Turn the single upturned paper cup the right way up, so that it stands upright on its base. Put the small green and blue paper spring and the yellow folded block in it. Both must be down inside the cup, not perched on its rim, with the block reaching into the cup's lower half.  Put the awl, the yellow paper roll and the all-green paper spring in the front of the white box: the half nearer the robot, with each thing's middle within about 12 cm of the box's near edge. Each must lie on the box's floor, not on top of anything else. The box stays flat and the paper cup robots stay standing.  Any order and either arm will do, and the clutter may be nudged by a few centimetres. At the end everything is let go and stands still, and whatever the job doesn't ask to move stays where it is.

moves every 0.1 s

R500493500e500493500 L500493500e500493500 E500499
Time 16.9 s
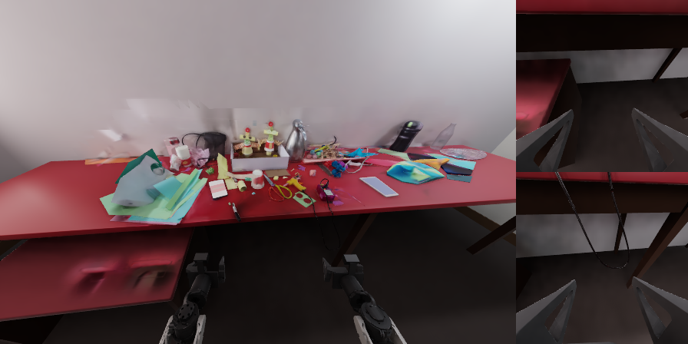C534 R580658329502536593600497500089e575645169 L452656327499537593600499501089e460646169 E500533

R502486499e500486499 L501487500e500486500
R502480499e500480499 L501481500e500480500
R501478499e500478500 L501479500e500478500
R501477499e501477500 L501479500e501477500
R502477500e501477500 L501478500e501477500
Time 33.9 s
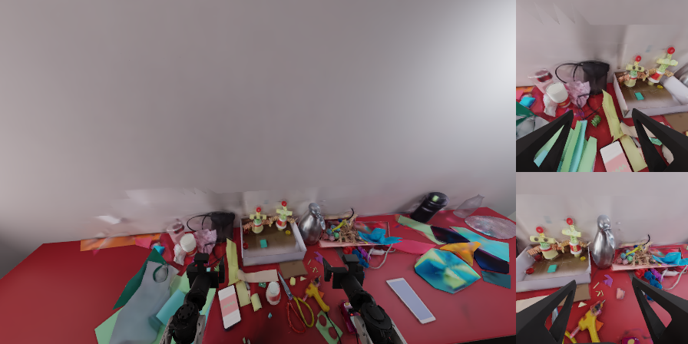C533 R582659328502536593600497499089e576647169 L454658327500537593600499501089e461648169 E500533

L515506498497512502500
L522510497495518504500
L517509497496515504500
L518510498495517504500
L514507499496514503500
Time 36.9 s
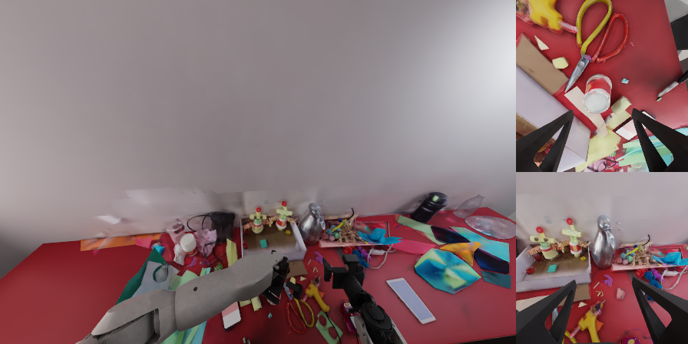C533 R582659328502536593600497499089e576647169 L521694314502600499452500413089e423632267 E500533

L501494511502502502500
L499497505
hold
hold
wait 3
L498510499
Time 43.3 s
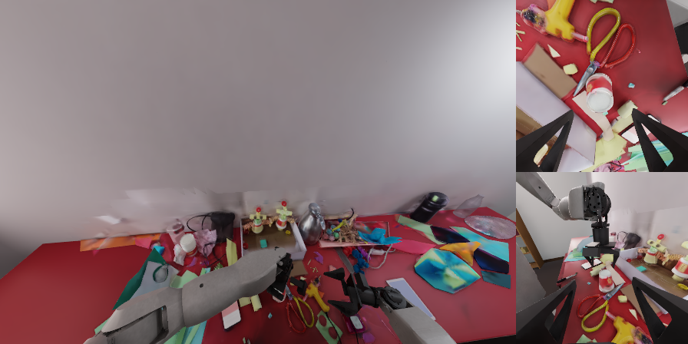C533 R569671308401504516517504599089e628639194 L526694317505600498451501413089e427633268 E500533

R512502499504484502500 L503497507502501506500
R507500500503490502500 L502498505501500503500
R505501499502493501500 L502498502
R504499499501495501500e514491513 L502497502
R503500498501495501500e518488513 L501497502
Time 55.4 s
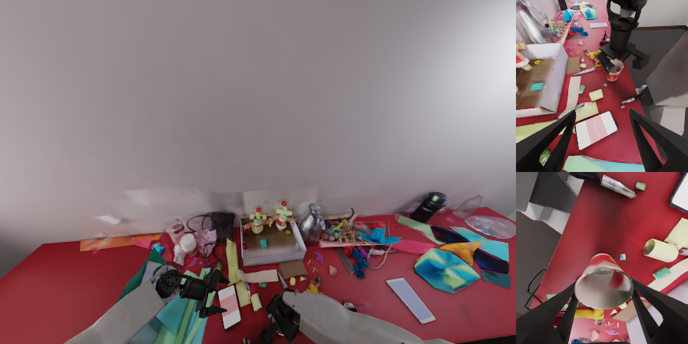C533 R525705289500600499434501575076e623638245 L474674301582557501502500400082e379615208 E500533

R501509501
R501503505
R501501502
hold
hold
R500498501
R499498501
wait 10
R500501500
R500504500
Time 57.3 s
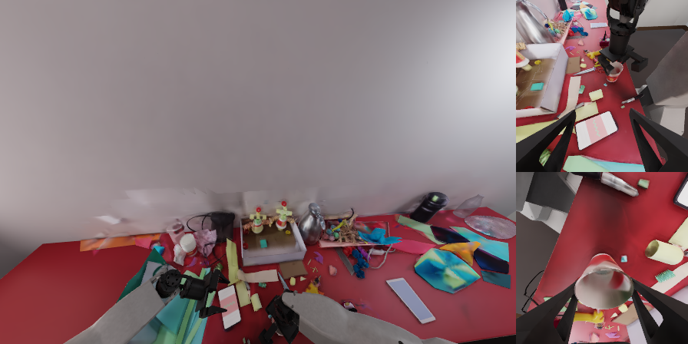C533 R525707290500600500434500576076e623638246 L474674301582557501502500400082e379615208 E500533

R500504499500500500514
R501502498499500500514
R501500498499500500509
hold
R501500498
R501500498
R501488498
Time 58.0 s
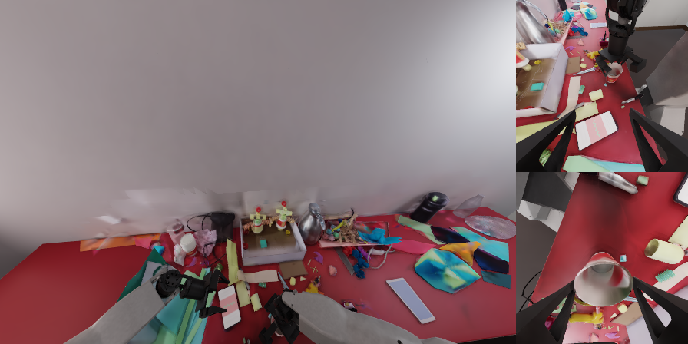C533 R525707290500600500435500576088e623637246 L474674301582557501502500400082e379615208 E500533

R500476498
R507471515498492501495
R516472533497485502495
R529488555497479502492e516472535
R535505563496474502492e512472537
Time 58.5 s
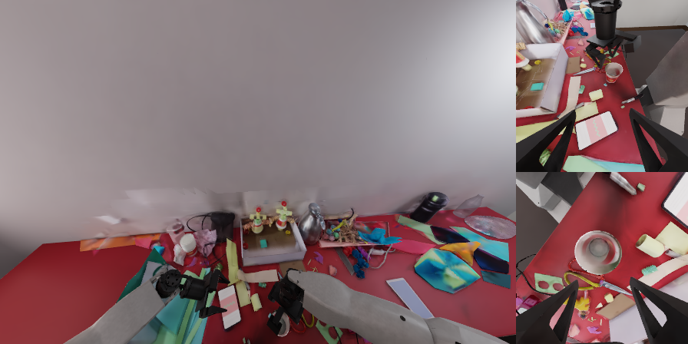C533 R530699301497600492418502557079e626632255 L474674301582557501502500400082e379615208 E500533

R538514565494471503492
R538514567494470503492
R533512559494473503492e494482532
R529511552495477502492e490486529
R518505539497485502492
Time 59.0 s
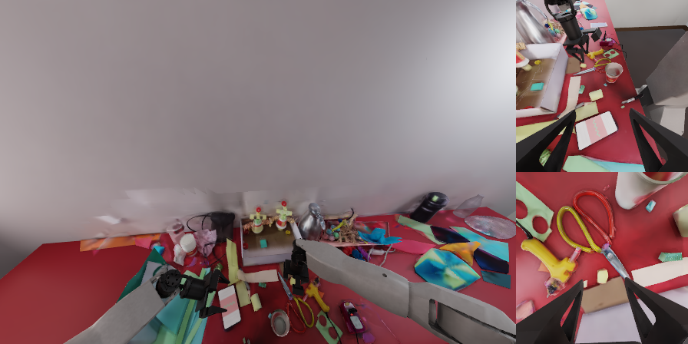C533 R546707326499598481401502517064e626624268 L474674301582557501502500400082e379615208 E500533

R508501525498491501492
R502500513499494501492
R502502508499495501492
R502501505499497500494
R502500502
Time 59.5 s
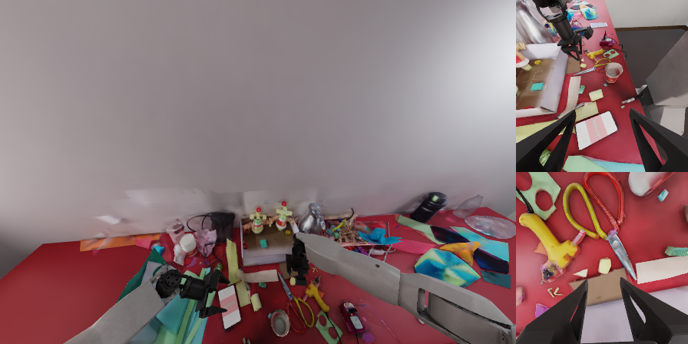C533 R548708332499598478400501508050e624622272 L474674301582557501502500400082e379615208 E500533

R499497502
R499498501
R499498500
R499498500
hold
R500498500
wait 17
R500509499
R499519497501500501500
R498527495
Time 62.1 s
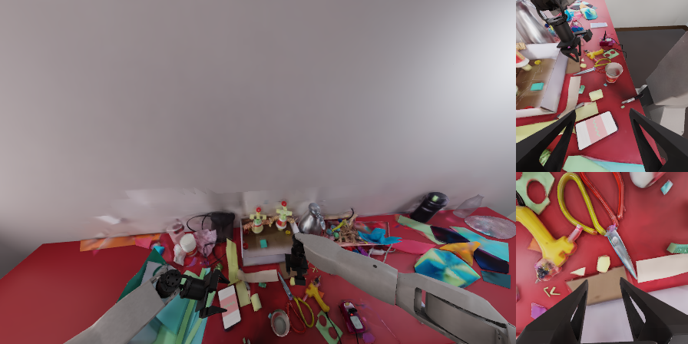C533 R548711333498598480400500508050e622623272 L474674301582557501502500400082e379615208 E500533

R499533490
R499527492
R498517495e495498504
R498511498e498495507
R500505505 L500498501
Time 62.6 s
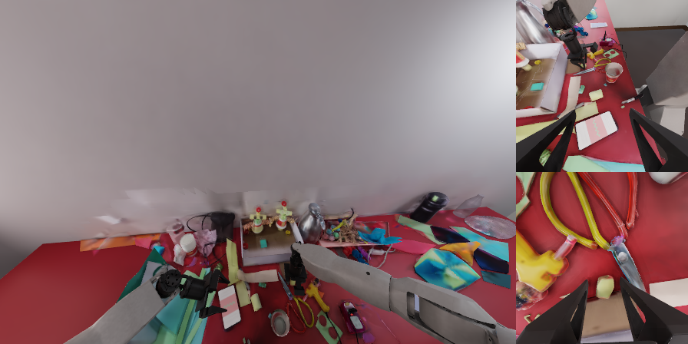C533 R547722328499598478400501506050e620626271 L474674301582557501502500400082e379615208 E500533

R500500500500500500500 B500500500
R500500500500500500500
R496498499
R499499501
hold
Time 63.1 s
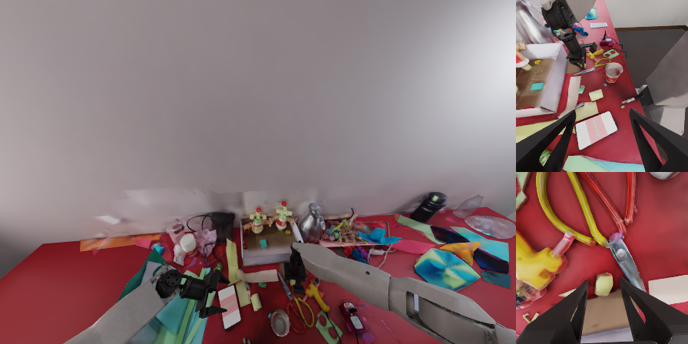C533 R547722329499598479400500507050e620626271 L474674301582557501502500400082e379615208 E500533

hold
R500501501500500500495
R501501501500500500495
R500502501500500500492
R500502500500500500492
R500501500500500500492e501494505
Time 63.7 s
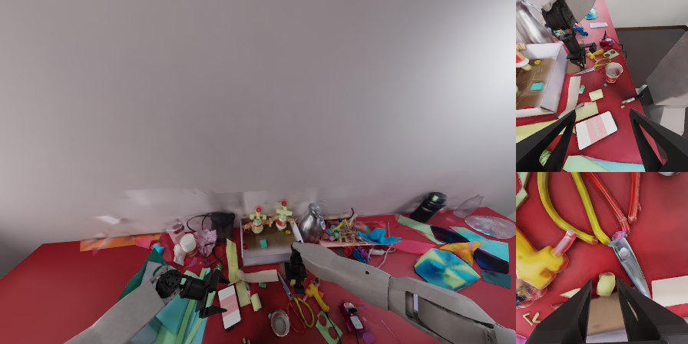C533 R548723329500598479400501506038e619626271 L474674301582557501502500400082e379615208 E500533

R498500500e501494505
R498500501
hold
hold
R500500500
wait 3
R499500499
hold
R499500499500500500495
R499500499500500500495
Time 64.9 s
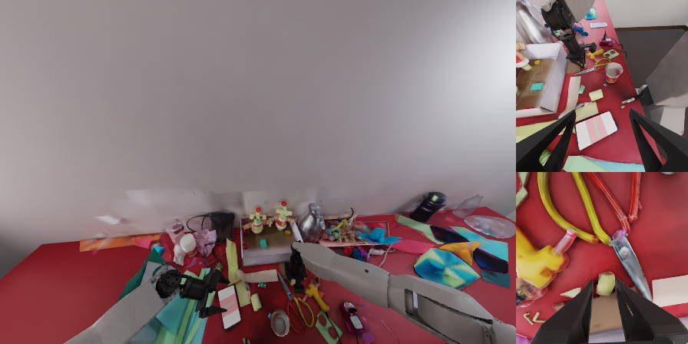C533 R548723330500598479400501506033e620625273 L474674301582557501502500400082e379615208 E500533

R498500499500500500492
R498500499500500501492
R497500499500500501492
R496500499500500501492
R496500499500500501492
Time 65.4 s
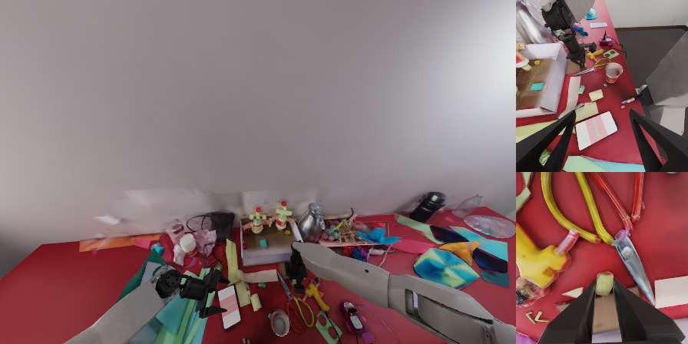C533 R549723330500598479400502506027e620625273 L474674301582557501502500400082e379615208 E500533

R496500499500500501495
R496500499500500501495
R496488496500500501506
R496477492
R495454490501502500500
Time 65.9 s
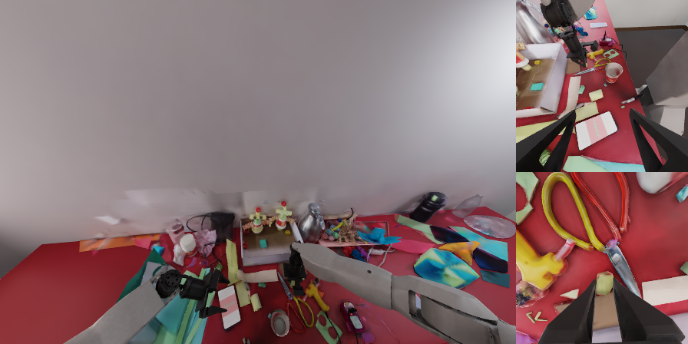C533 R546720327499598478400500506026e621624272 L474674301582557501502500400082e379615208 E500533

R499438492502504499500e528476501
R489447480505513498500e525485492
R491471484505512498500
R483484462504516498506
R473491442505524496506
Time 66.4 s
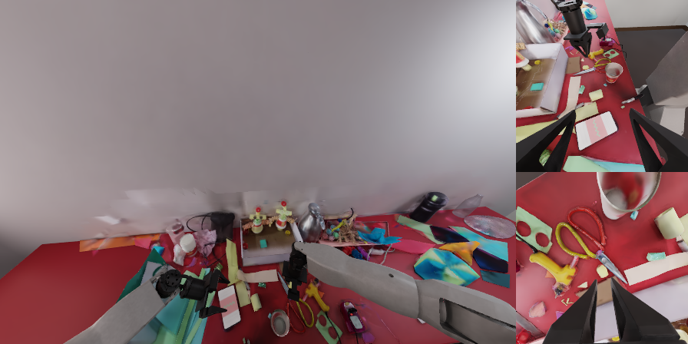C533 R540700317498599487405502532021e630620268 L474674301582557501502500400082e379615208 E500533

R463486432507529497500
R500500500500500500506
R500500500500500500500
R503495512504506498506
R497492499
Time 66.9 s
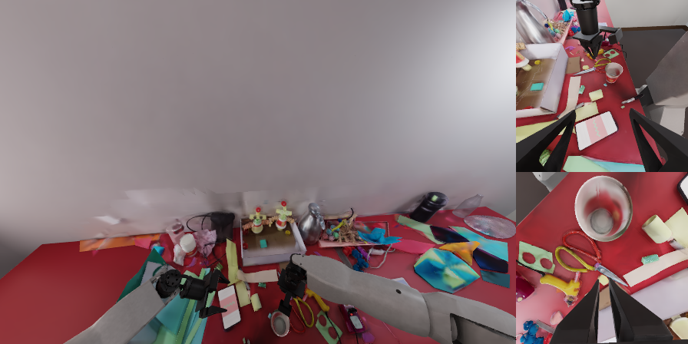C533 R535698310498600493411501545014e631623264 L474674301582557501502500400082e379615208 E500533

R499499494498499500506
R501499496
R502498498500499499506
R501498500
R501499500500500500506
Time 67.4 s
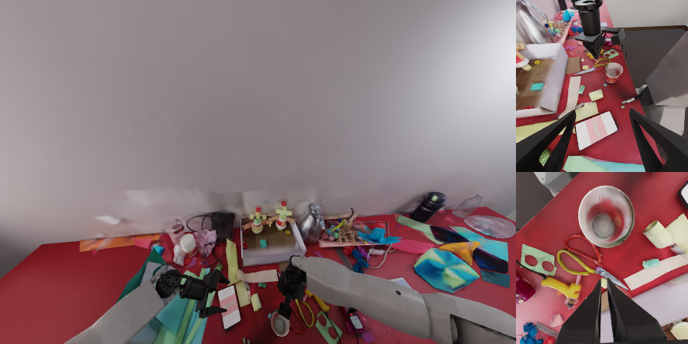C533 R535699308498600492411502545008e630624263 L474674301582557501502500400082e379615208 E500533

hold
R500498500500500500506
R499498501
R500498500500500500506
hold
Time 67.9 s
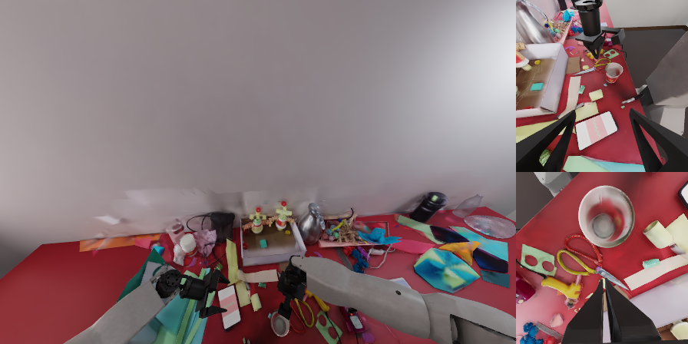C533 R535699308498600492411502545003e630624263 L474674301582557501502500400082e379615208 E500533

R500499500500500500506
hold
R500499500500500500506
hold
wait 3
R502500505500495500500
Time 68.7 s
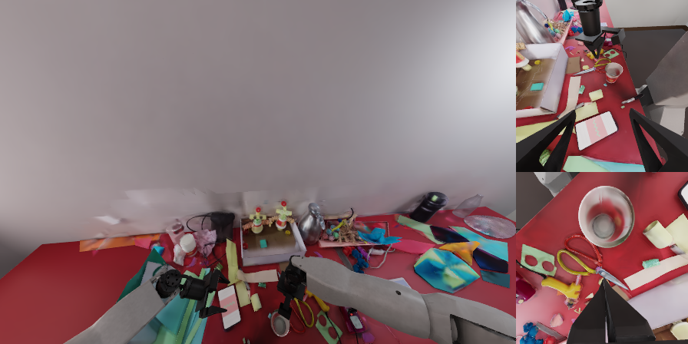C533 R535699308498600492411502545000e630624263 L474674301582557501502500400082e379615208 E500533

R505502510501490500500
R510504522503483500500
R513505530504477500500
R516507533505475500500
R515508534505476500500
